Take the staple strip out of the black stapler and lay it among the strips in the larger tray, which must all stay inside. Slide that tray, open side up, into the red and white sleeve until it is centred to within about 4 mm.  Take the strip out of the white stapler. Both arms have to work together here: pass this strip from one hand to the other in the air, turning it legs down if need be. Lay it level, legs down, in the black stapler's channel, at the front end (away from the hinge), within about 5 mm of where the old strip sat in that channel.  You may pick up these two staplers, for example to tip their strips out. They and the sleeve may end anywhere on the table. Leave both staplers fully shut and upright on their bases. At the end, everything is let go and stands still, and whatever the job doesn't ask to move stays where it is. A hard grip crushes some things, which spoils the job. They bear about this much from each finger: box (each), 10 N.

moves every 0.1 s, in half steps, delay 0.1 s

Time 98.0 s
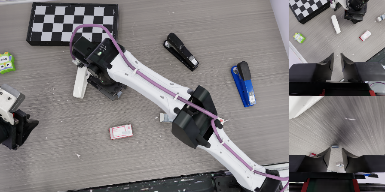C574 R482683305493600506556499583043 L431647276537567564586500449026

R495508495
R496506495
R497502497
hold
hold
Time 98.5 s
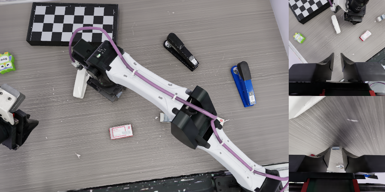C574 R482685304493600506555499584043 L431647276537567564586500449026

hold
hold
R500500500500500500477
R500500500500500500477
R500500500500500500484
hold
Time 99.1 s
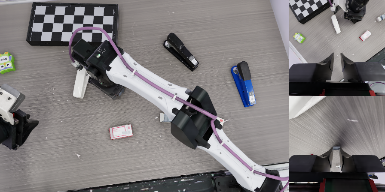C574 R482685304493600506555499584024 L431647276537567564586500449026

hold
hold
R500500500500500500506
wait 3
R500484500503502503500 L550496509509520487500
R500468500504500505500 L598492516520538474500
R500452500507500509500 L639488521527554463500
R497440503508500512500 L660480523534562457500
R503436495497508526500 L662470529537562454500
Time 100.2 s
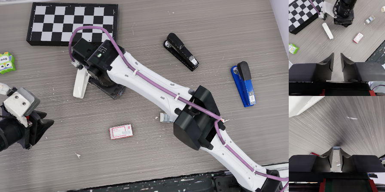C574 R482682304492599507555499584024 L444648277555559560576496435026

R507438490486514539500 L661464533538560452500
R514442484472522556500 L660462536538560452500
R509440489465530568500 L658458536538560452500
R505440496459536576500 L640454533537554454500
R498440492456536579500 L623450530536548457500
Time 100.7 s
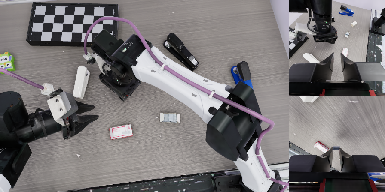C574 R489671298471596497560520578024 L475649282587531539543492410026

R491438482454534581500 L596450523528538461500
R489436476454532581500 L579454515524532466500
R489428476455530583500 L567458510518528470500
R490420480456530585500 L565462509515528473500
R495416483456530585500 L546468508511520480500
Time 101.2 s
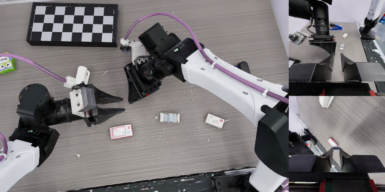C574 R494664293434574486558562552024 L491647285598509520521496402026

R498412486456528585500 L529464508510512485500
R501408487456526587500 L515460510512504490500
R505404488456526587500 L512466511509502493500
R511400488458526587500 L512478511
R518392489459528589500 L512480511
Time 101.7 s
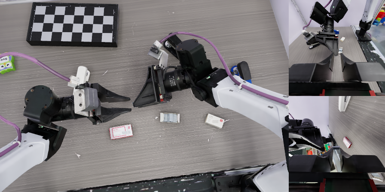C574 R497657288408537490534592519024 L495644285599502513513499401026

R516404491471520573500 L509486510
R517418493479514558500 L506496507
R517440495483508544500 L501502504
R514462498490504530500 L499504504
R507474504495500518500 L499504504
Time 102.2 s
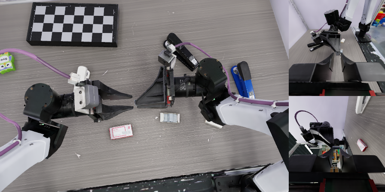C574 R497646286400507497507600504024 L496642286599500512512500401026

R507488504496500509500 L499504504
R507504504495500504500 L499504502
R507512504
R505514505
R503512503
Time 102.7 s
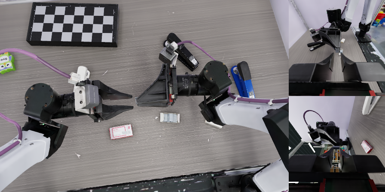C574 R498643287400501497501600504024 L496642286599500513513500401026

R501506502
R500502500
hold
L506500500
L513500501
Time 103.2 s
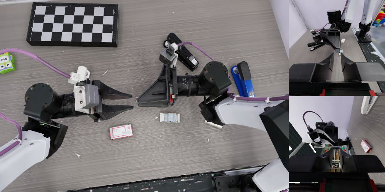C574 R498643287400501497501600502024 L496642286599500513513500401026

L513500501
L515498502
L514498506
L514498504
L509498504
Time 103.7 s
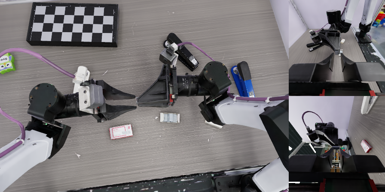C574 R498644287400501497501600502024 L499642286599500513513499401026

L505500503
hold
hold
hold
hold
hold
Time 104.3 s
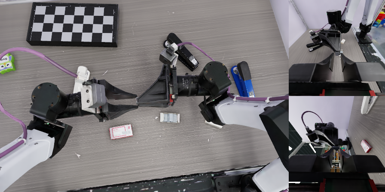C574 R498644287400501497501600502024 L500642286599500513513499401026

hold
hold
L500500500502500499481
L500500500500500500481
L500500500500500500487
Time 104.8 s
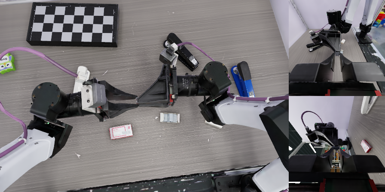C574 R498644287400501497501600502024 L500642286599500513513499401016

hold
hold
hold
L499498498500500500504
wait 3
R500500500500500500519
R500500500500500500519
R500498500500500500515
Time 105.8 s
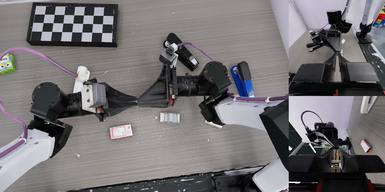C574 R498644286400501497501600502034 L500642286599501513513499401011

hold
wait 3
R515498502
R530498504
R541498507 L489498499
R545494506 L479500498
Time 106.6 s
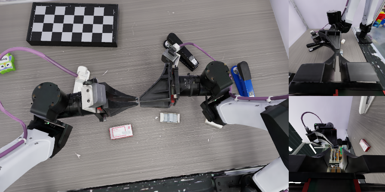C574 R501645288400502498502600500042 L500642286599501513513499401011

R552498523519490480520 L470502498
R559504539534484459520 L465506495
R565506561548478441514 L453514495483480505500
R571516567554474427500 L445522495465460510500
R584544568552472411500 L436524501450442514500
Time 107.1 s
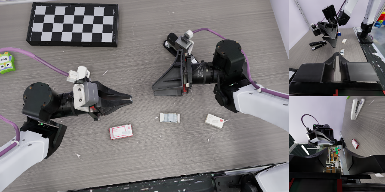C574 R509645297401514500514598513061 L495641287598501518518498402011

R601556571552470396500 L432530515442430516500
R619560583559468384500 L428550525430422518500
R632566583560466375500 L424572524419418517500
R643570578561462369500 L419580523418416517500
R648568568558462367500 L419574521419414517500
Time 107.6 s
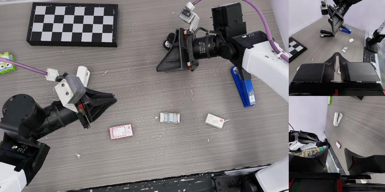C574 R516649314414550505548578539061 L484639289583517553555478420011

R643564557550464376500 L419562523424414517500
R628562543539472389500 L421546522430414516500
R605556549535478405500 L421542520432414515500
R581546560537480419500 L418542517432412517500
R547536549528484444500 L416544513434412517500
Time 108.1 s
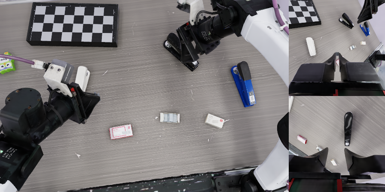C574 R539660328461590517573519566061 L470646292549550572587462467011

R520530542520490467500 L416548511432412517500
R503520534514496484500 L414552506433412519500
R494514529510498493500 L416548503435412518500
R489504520510498497500 L415544499436412518500
R487500514508498500500 L413542495437412520500
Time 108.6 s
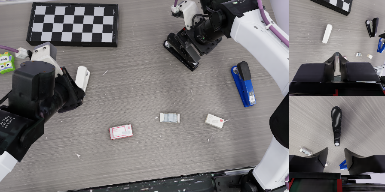C574 R544666332478595522571500570061 L458650295509578562592470524011

R486498510506498500500 L418538490437412520500
R487498506 L421536487436410522500
R487498504 L434532481453434517500
R488498503 L445528476468456513500
R488498503 L458520470482474509500
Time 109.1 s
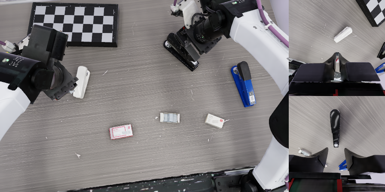C574 R544666334478594524571499570061 L448654297480593532574493567011

R492500502 L472512481490484507500
R497500503 L480512489491488507500
L481510493493490506500
L484510494495492505500
L484510496495492505500
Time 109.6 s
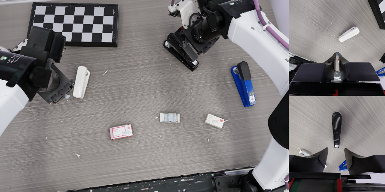C574 R543666334478594525570498571061 L445655294477594526570497571011

L487508497497494505500
L489508499497494503500
L494508500
L498508499
L500504500
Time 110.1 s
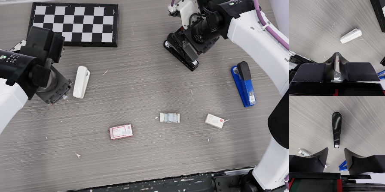C574 R543666334478594525570498571061 L443656294474594524567500574011

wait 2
R498516507
R497534511
R494546514
R491552513
R492548508
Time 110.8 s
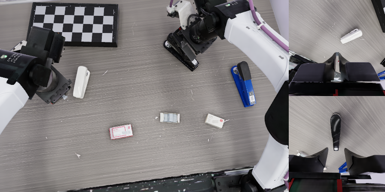C574 R542670336478594525570498571061 L443656294474594524567500574011

R491544505
R492534502
R492528500
R495518497
R498514494
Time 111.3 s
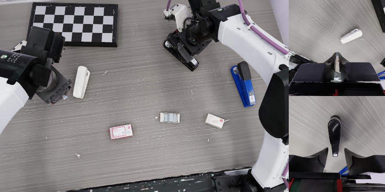C574 R541676338477594526570497571061 L443656294474594524567500574011

R500512492
R501510489
R501510489
R501512487
R501508489
